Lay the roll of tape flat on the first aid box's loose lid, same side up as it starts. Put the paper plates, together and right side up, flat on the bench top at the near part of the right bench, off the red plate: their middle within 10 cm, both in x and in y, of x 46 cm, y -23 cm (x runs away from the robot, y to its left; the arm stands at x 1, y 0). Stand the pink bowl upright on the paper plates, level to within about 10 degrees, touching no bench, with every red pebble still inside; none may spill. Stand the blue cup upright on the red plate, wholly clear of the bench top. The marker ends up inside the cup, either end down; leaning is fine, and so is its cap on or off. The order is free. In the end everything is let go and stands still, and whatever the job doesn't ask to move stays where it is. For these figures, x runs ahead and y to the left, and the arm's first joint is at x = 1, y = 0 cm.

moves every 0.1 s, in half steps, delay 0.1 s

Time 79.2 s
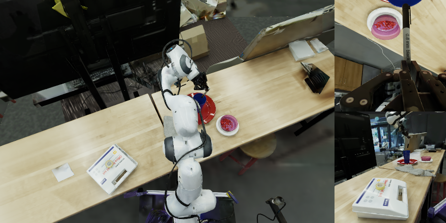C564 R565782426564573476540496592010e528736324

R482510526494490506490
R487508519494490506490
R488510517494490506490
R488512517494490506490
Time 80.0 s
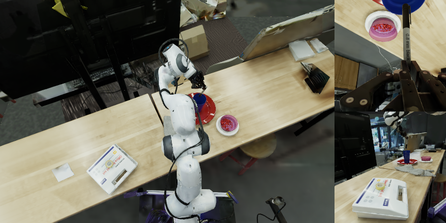C564 R563783429564573476536499593010e527739327

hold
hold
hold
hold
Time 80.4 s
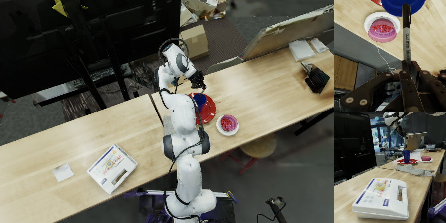C564 R563783430564574476535500594010e527739328

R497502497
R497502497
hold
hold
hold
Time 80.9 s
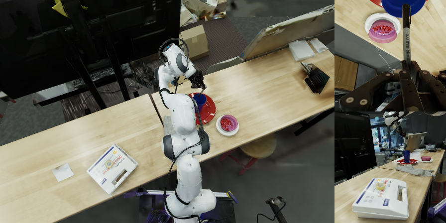C564 R563783430563574476535500594010e527739328

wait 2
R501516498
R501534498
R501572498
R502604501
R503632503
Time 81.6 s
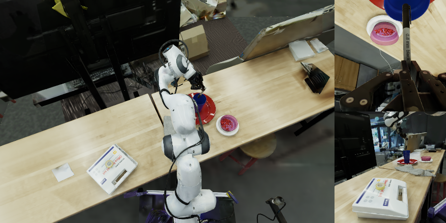C564 R563790429562574475536502593010e527740328

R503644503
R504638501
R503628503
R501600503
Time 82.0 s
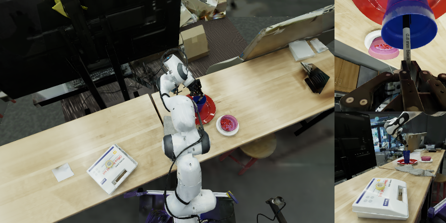C564 R563810429563573474536502593010e528740328

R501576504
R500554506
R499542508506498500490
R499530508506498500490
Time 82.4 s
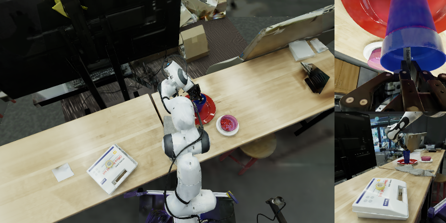C564 R563819428563573474536502593010e528741329

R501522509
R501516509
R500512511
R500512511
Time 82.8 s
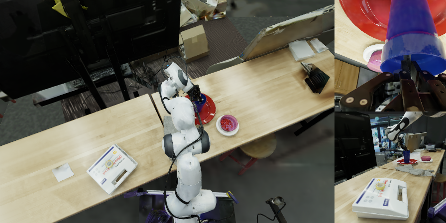C564 R563820428563574475536501593010e528741329

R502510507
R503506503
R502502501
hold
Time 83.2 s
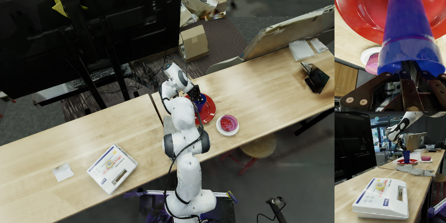C564 R563822429563574476536500593010e528741329

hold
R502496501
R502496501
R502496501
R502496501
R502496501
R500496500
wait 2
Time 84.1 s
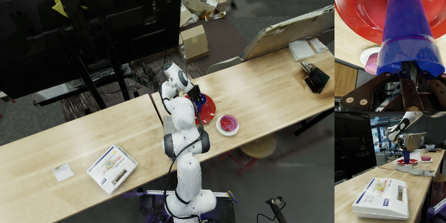C564 R563821429563574477535499594010e528741329

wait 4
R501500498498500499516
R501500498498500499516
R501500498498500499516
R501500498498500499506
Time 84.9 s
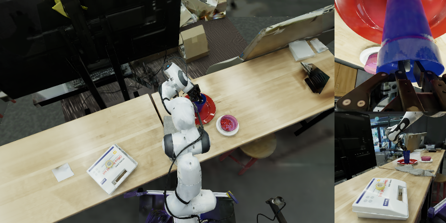C564 R563821429563574477535499594023e528741329

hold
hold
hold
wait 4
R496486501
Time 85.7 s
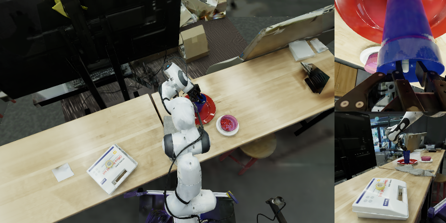C564 R563821429563574476535499594026e528741329

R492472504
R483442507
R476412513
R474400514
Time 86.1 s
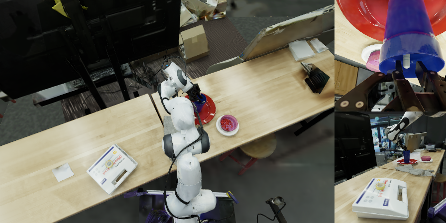C564 R562816429564573476536500593026e527741329

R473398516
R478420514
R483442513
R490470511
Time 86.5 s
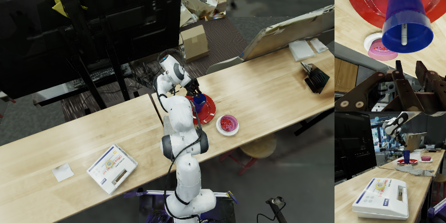C564 R558803430564573476535499594026e526740328

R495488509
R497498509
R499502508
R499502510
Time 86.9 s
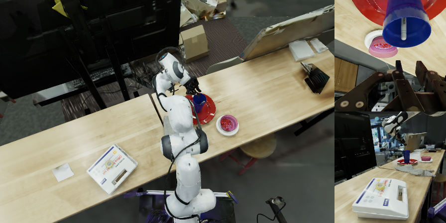C564 R558801430564573476535499594026e526740328

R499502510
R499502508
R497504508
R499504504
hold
